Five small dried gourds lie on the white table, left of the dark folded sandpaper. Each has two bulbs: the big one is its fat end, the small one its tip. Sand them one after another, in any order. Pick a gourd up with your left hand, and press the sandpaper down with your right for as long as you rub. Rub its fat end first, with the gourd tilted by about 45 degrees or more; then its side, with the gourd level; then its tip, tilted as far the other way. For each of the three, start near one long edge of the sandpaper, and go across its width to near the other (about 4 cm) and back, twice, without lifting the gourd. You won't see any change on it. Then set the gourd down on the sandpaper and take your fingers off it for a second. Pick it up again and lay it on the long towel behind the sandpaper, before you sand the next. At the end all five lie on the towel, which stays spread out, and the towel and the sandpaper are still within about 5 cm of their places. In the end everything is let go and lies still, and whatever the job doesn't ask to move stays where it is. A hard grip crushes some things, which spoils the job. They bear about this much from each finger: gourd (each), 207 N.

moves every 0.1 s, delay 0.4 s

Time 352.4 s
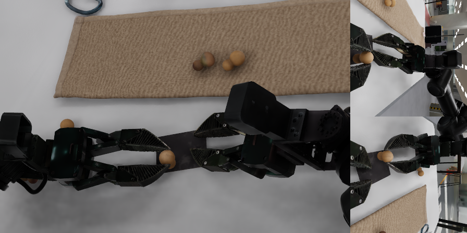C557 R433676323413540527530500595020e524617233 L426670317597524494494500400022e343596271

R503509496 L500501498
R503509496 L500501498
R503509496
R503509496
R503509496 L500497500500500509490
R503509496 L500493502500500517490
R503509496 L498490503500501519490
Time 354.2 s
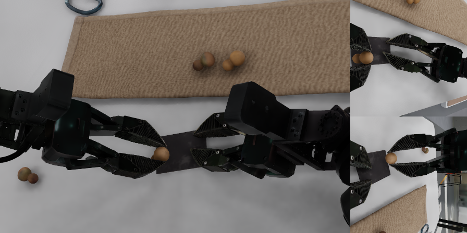C557 R433676323413540527530500595020e524617233 L423670318560580495497497400022e330568277

R503509496 L505501505501500517490
R503509496 L504502505501500515490
R503509496 L503502506501500511490
R503509496 L503502504501500511490
R503509496 L502504504501499513490
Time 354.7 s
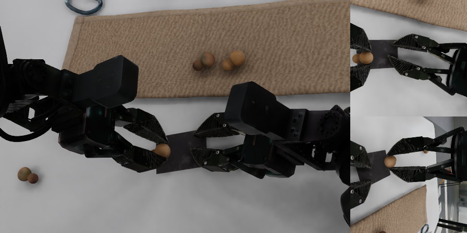C557 R433676323413540527530500595020e524617233 L423672320529596497498497400022e343566290

R503509496 L505503502501500511490
R503509496 L502501502500500506529
R503509496 L501499501500500501529
R503509496 L500499502501499500525
R503509496 L501498502500499500510
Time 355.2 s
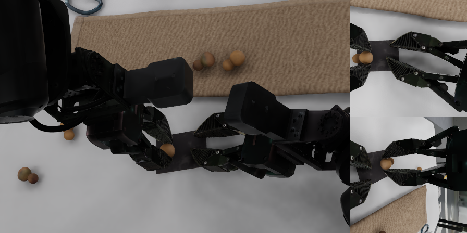C557 R433676323413540527530500595020e524617233 L423674321505600499499499400022e359567299

R503509496 L502498501
R503509496 L502498502
R503509496 L502499501
R503509496
R503509496
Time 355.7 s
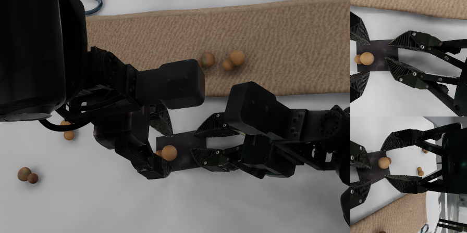C557 R433676323413540527530500595020e524617233 L423674321501600499499499400049e363568300

R503509496
R503509496
R503509496
R503509496
R503509496
R503509496
R503509496
R503509496
R503509496
R503509496 L499500500500500500460
R503509496 L499500500500500500460
R503509496 L500500501501500500461
R503509496 L500500500500500500479
R503509496 L499500499500500500480
R503509496 L499501500500500500480
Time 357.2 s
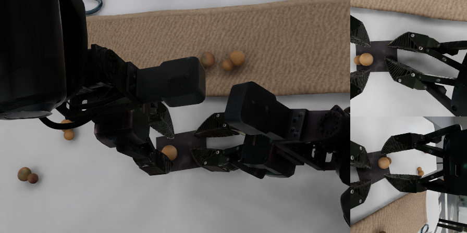C557 R433676323413540527530500595020e524617233 L424674321501600499499499400031e363568300

R503509496 L500489502501500500490e498486503
R503509496 L500477505503500499490e496480503
R503509496 L503467520504501499490
R503509496 L502466529503500499490
R503509496 L503475537504500499490
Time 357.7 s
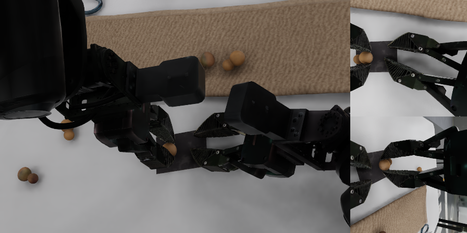C557 R433676323413540527530500595020e524617233 L424673321501600499500499400021e363567300

R503509496 L503486538504500499490
R503509496 L502492530
R503509496 L502497531503500500490
R503509496 L503502535503500500490
R503509496 L501503531
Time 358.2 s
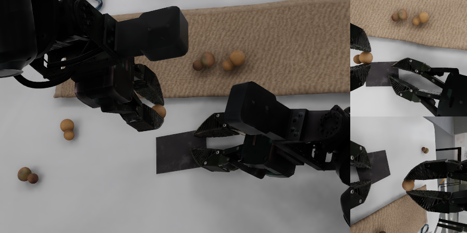C557 R433676323413540527530500595020e524617233 L425660333504600504499504400021e364557302

R503509496 L501508527502500500490
R503509496 L501513524503500500490
R503509496 L501516517
R503509496 L501513513501500500490
R503509496 L500507509
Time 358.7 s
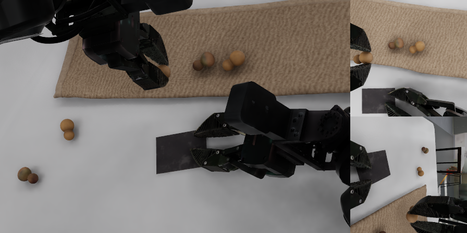C557 R433676323413540527530500595020e524617233 L427660349505600508499508400021e369555304

R503509496 L499508505
R503509496 L501510503501500499490
R503509496 L500510501
R503509496 L500508501
R503509496 L499507503501500500490
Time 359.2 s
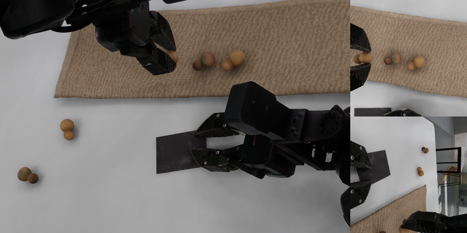C557 R433676323413540527530500595020e524617233 L428665356505599510499510401021e373558304

R503509496 L501508502
R503509496 L501508502501500500490
R503509496 L501505502
R503509496 L500502500500500500529
R503509496 L501500501501500500529
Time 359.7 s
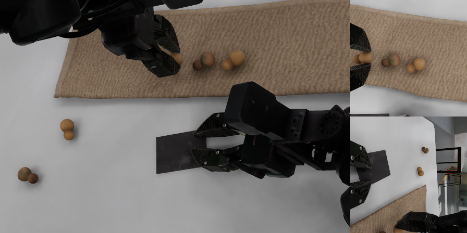C557 R433676323413540527530500595020e524617233 L428669357506599511499511401021e374561304

R503509496 L501500501501500500525
R503509496 L501500499500500500511
R503509496
R503509496
R503509496
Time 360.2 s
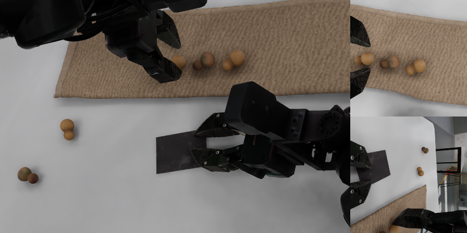C557 R433676323413540527530500595020e524617233 L428671358506599513499513401043e375562304

R503509496
R503509496
R503509496
R503509496498500498500 L495489498498503499500
R503509496498500498500 L491479495497506499500
R503509496 L480476495499506499500
R503509496 L475481488499506498500
R503509496 L471485486498505499500
R503509496 L471487486498505499500
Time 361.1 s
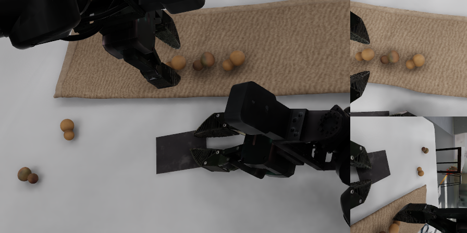C557 R433676323413541527530500596020e524617233 L428669356507599510496510401049e372560304

R503509496 L471490485499505499500
R503509496 L469493485499505499500
R503509496 L470494484498505498500
R503509496 L469495484498505498500
R503509496 L469496484499505499500
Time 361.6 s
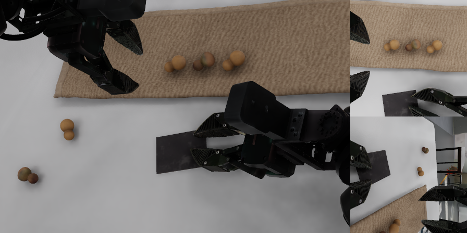C557 R433676323413541527530500596020e524617233 L414660350510599506487507401049e356551299

R503509496 L470498483499505499500
R503509496 L469499483498505498500
R503509496 L469499484498504499500
R503509496 L469500484499504499500
R503509496 L470500483499505498500
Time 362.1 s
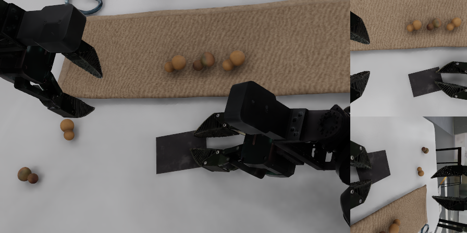C557 R433676323413541527530500596020e524617233 L398658342513599501477504403049e340548290

R503509496 L468502483498504498500
R503509496 L469502484498505498500
R503509496 L468504484499505498500
R503509496 L468504485499504499500
R503509496 L470506485499503499500
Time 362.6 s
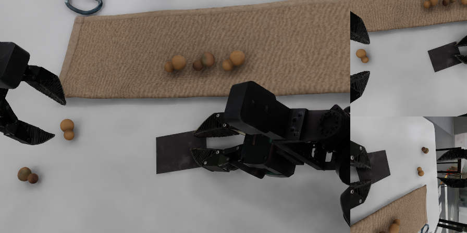C557 R433676323413541527530500596020e524617233 L382658333516599497469502405049e327548278

R503509496 L474506488499503498500
R503509496 L477506489499503499500
R503509496 L481505492499502499500
R503509496 L486504492
R503509496 L488506494499502500500
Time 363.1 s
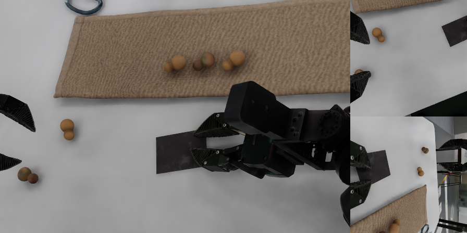C557 R433676323413541527530500596020e524617233 L368660325519598493461501408049e320550266

R503509496 L492507495499503499500
R503509496 L493507497
R503509496 L493506497499502500500
R503509496 L494505497
R503509496 L494505497500502500500
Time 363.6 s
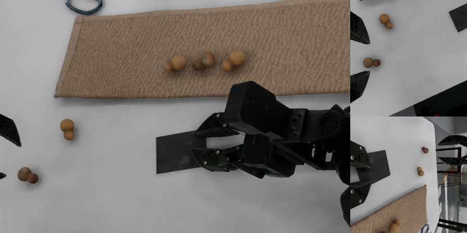C557 R433676323413541527530500596020e524617233 L360663322520597490457500410049e317552262

R503509496 L495505497500502499500
R503509496 L495504498
R503509496 L496502499
R503509496
R503509496
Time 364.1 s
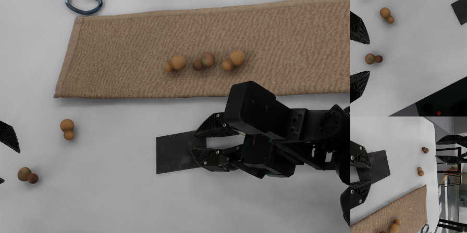C557 R433676323413541527530500596020e524617233 L358665320521597489453500412049e318552263

R503509496
R503509496
R503509496
R503509496
R503509496
R503509496 L501510500
R503509496 L503520500
R503509496 L502522497
R503509496 L500518497
R503509496 L500511499
R503509496 L500506499
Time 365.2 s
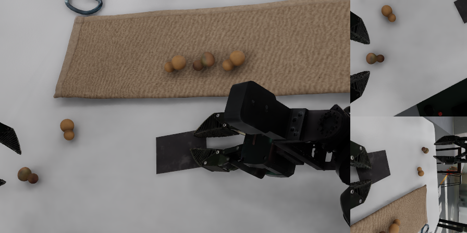C557 R433676323413541527530500596020e524617233 L357668321521597489453501412049e318553264

R503509496 L500502500499500500460
R503509496 L500501499499500500460
R503509496 L501500500500500500460
R503509496 L501500499500500500478
R503509496 L501500499500500500478
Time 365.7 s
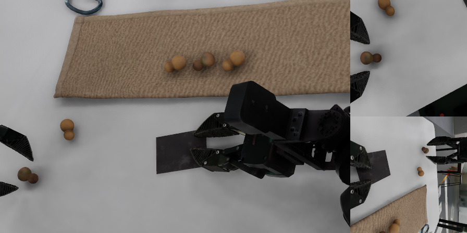C557 R433676323413541527530500596020e524617233 L357675320521597488453500412045e321554268

R503509496 L500500500500500500478
R503509496 L504489500500496493490
R503509496 L509478500500493486490
R503509496 L522473502499491483490
R503509495 L538473502499492483490
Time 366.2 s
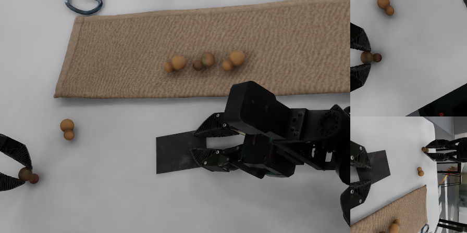C557 R433676323413541527530500596020e524617233 L358675320521597488453499412023e321554268

R503509496 L542481501499494485490
R503509496 L538489500499495487490
R503509495 L534494499498496489490
R503509496 L535496498498496489490
R503509496 L537498499498496488490
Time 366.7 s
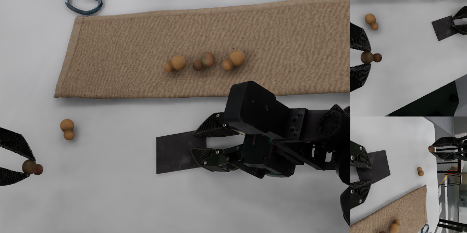C557 R433676323413541527530500596020e524617233 L369664319546588490465507407023e318554263

R503509495 L535499497497496489490
R503509496 L533501498497496490490
R503509496 L535502499497496489490
R503509496 L534503499497497489490
R503509496 L533506498497497489490
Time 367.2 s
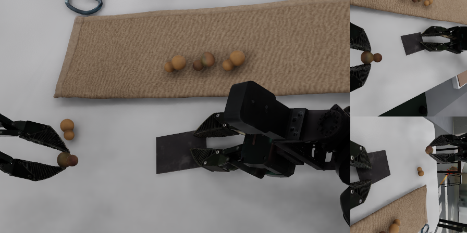C557 R433676323413541527530500596020e524617233 L388661319565576491476510404023e320556267

R503509496 L534508498497496488490
R503509495 L532509497496497489490
R503509496 L529512498496497490490
R503509496 L526512500497497490490e516528508
R503509496 L521512498497498492490
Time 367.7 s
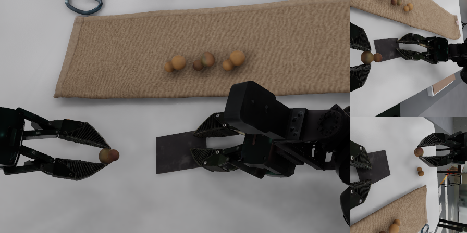C557 R433676323413541527530500596020e524617233 L406663318579560493485509402023e326562274

R503509496 L516510499498498494490
R503509496 L513507500499499495490
R503509496 L508507500498499495490
R503509496 L506508500498499495490
R503509496 L504508500499499495490
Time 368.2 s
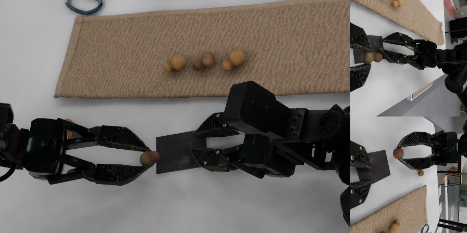C557 R433676323413541527530500596020e524617233 L419668317589545493490504401023e334575279

R503509496 L504507500499499495490
R503509496 L504507500498499496490
R503509496 L504507500498499496490
R503509496 L504506501499499495490
R503509496 L502504500499499497490
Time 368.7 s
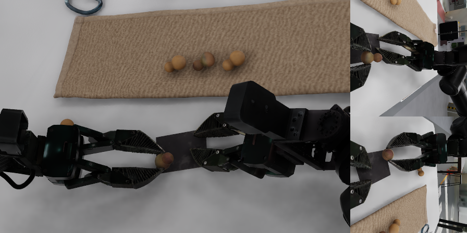C557 R433676323413541527530500596020e524617233 L423671316593537494492502400023e340584279

R503509496 L501502500
R503509496
R503509496
R503509496
R503509496
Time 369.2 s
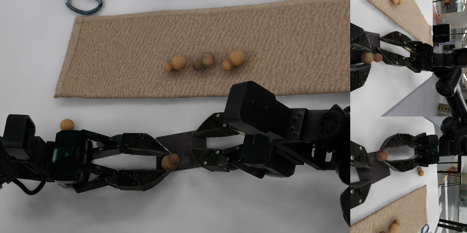C557 R433676323413541527530500596020e524617233 L424673316595530494494500400023e344591277

R503509496
R503509496
R503509496 Le494506488
R503509496 Le489513476
R503509496 Le490517470
R503509496 Le494519469
R503509496 Le498520469
R503509496 Le503521470
R503509496 Le507522471
R503509496
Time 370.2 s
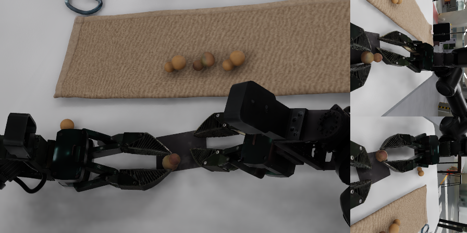C557 R433676323413541527530500596020e524617233 L425673316595531493493500400023e341596269

R503509496
R503509496
R503509496
R503509496
R503509496
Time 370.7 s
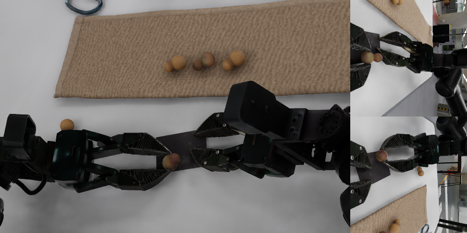C557 R433676323413541527530500596020e524617233 L425673316595530494494500400023e342605257

R503509496
R503509496
R503509496 L499501506501498501490
R503509496 L498500511501496500490
R503509496 L495500514501495500490
R503509496 L494500514501495500490
R503509496 L496500514501495500490
R503509496 L499501514501495501490
R503509496 L499501513501495501490
R503509496 L497500513501495500490
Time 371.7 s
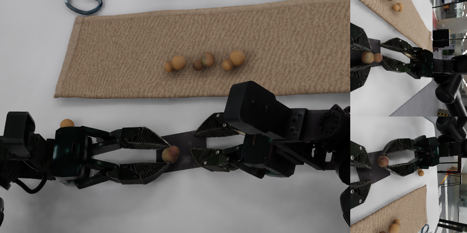C557 R433676323413541527530500596020e524617233 L424673320595530499499501400022e343605257

R503509496 L495500513501495500490
R503509496 L495500513501495500490
R503509496 L497501500500500500490
R503509496 L502502487499505501490
R503509496 L503502483499507501490
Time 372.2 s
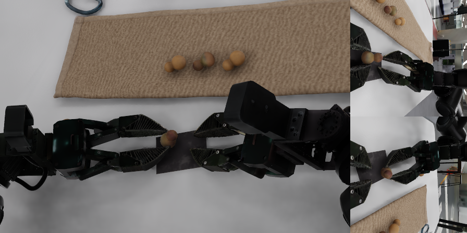C557 R433676323413541527530500596020e524617233 L424673326595530508507502400022e343605257

R503509496 L503502481499507501490
R503509496 L504502482499506501490
R503509496 L503502481499507501490
R503509496 L502501480499507500490
R503509496 L503501480499507500490
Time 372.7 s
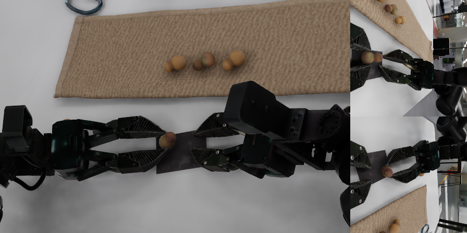C557 R433676323413541527530500596020e524617233 L423674325595530505505502400022e343605257

R503509496 L501501494500502500490
R503509496 L499501507501497501490
R503509496 L498501513501496501490
R503509496 L496500513501496500490
R503509496 L494500516501494500490
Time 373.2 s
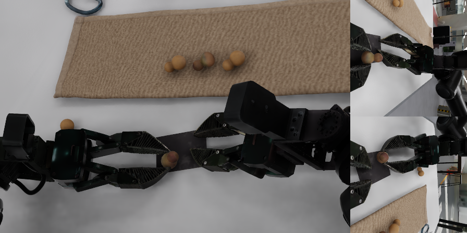C557 R433676323413541527530500596020e524617233 L424673317595530495495500400022e342605257

R503509496 L494500515501494501490
R503509496 L496501514501495501490
R503509496 L496501514501495500490
R503509496 L496500514501495500490
R503509496 L494500515501495501490
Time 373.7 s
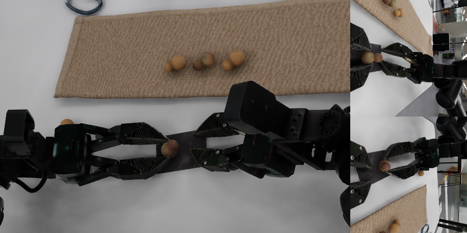C557 R433676323413541527530500596020e524617233 L424674322595530503502501400022e343605257

R503509496 L496501502500500501490
R503509496 L498502489499504501490
R503509496 L501502484499506501490
R503509496 L503502482499507501490
R503509496 L503502482499507501490
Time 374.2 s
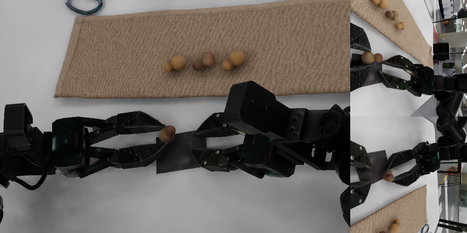C557 R433676323413541527530500596020e524617233 L423674328595530509509502400022e343605257

R503509496 L504502484499506501490
R503509496 L502502487500505500490
R503509496 L500502490500503500490
R503509496 L499501492500502501490
R503509496 L500501490499503501490
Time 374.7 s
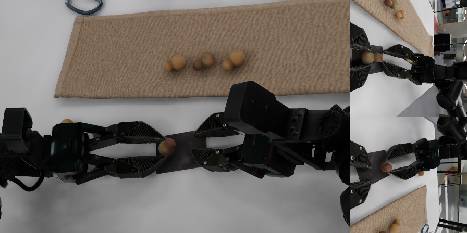C557 R433676323413541527530500596020e524617233 L423674322595531501501501400022e342605257

R503509496 L502501490499504500490
R503509496 L502500490499504500490
R503509496 L503500493
R503509496 L503501495
R503509496 L503501497
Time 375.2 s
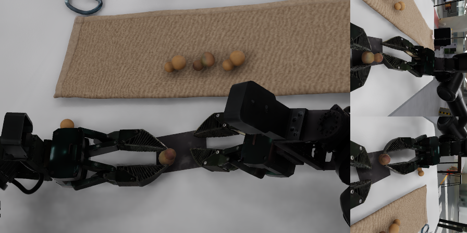C557 R433676323413541527530500596020e524617233 L423674318595531496496500400022e342605257

R503509496 L502501498
R503509496 L501501498
R503509496 L500500500
R503509496
R503509496
R503509496
R503509496
R503509496
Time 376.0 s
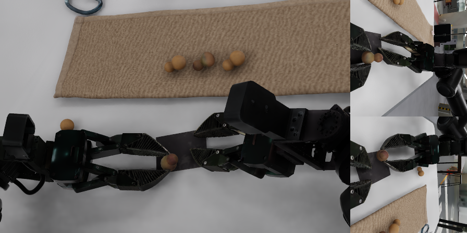C557 R433676323413541527530500596020e524617233 L424674316595531494494499400022e341604257

R503509496
R503509496
R503509496
R503509496
R503509496
R503509496
R503509496 L500496500503501507490
R503509496 L500492500505503513490
R503509496 L499490499506505515490
R503509496 L501489500507506515490
R503509496 L501492501506506515490
R503509496 L501494501506507515490
R503509496 L501496501506507515490
R503509496 L501496502505507515490
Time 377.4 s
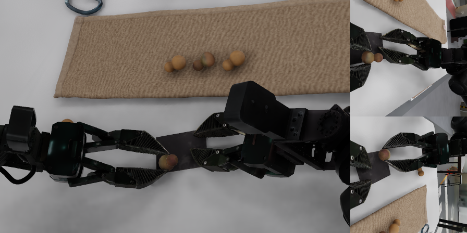C557 R433676323413541527530500596020e524617233 L424672316587549492488505401022e334596258

R503509496 L501496501504507515490
R503509496 L502495502505508515490
R503509496 L502497502504509514490
R503509496 L504498502503508514490
R503509496 L502501502503508515490
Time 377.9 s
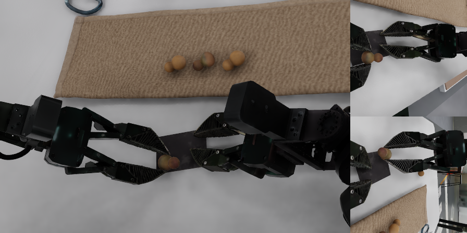C557 R433676323413541527530500596020e524617233 L423672316568573489474509404022e330589262

R503509496 L503501501503509514490
R503509496 L502503501502509514490
R503509496 L503504501502509514490
R503509496 L503501501501506508490
R503509496 L502501501
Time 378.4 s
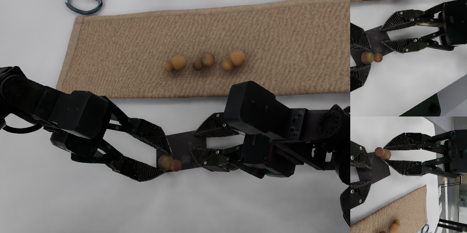C557 R433676323413541527530500596020e524617233 L423673316542590486458505410022e335589269

R503509496 L502501501
R503509496
R503509496
R503509496
R503509496
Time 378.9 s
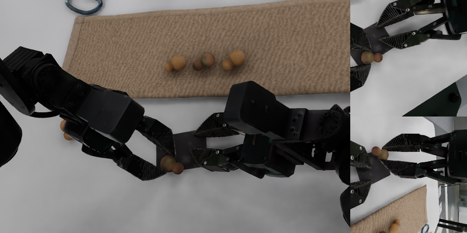C557 R433676323413541527530500596020e524617233 L423674316526595484448500415022e341590275

R503509496
R503509496 L500499506
R503509496 L498497511
R503509496 L497497516
R503509496 L497496517
R503509496 L499496514
R503509496 L500499512
R503509496 L499501512
R503509496 L500502512
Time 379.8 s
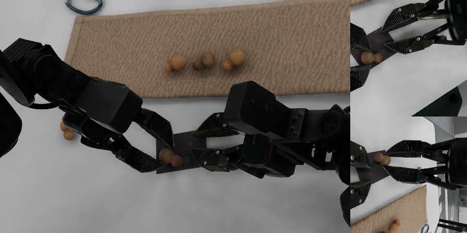C557 R433676323413541527530500596020e524617233 L422674320526595484448500415022e342590277

R503509496 L499501513
R503509496 L498499517
R503509496 L498496507502498499490
R503509496 L499500501503497499490e495500496
R503509496 L500502490
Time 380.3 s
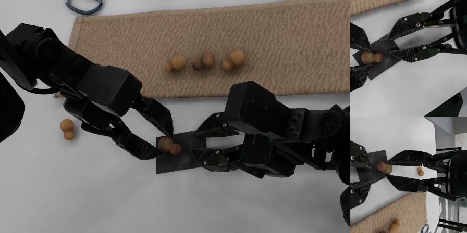C557 R433676323413541527530500596020e524617233 L422674324526595482447498415022e344590279

R503509496 L504504481
R503509496 L503502483
R503509496 L503503481
R503509496 L503504480
R503509496 L503505478
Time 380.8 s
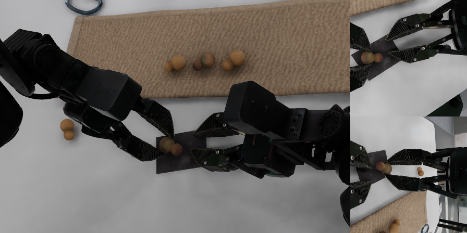C557 R433676323413541527530500596020e524617233 L423674323527595485449501414022e343590277

R503509496 L501505490
R503509496 L498504502497501501490
R503509496 L496502508
R503509496 L495501512
R503509496 L494499516
